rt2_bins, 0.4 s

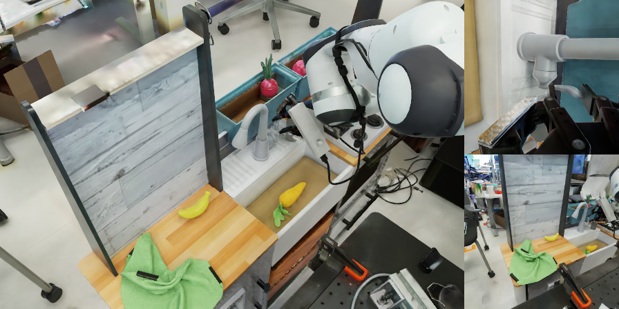R 691 -343 98, 68 17 -71, 71 10 70, 34. Camera 182 290 910, 48 -43 -76, -67 -74 0

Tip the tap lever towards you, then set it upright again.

0 121 128 125 128 128 128 154
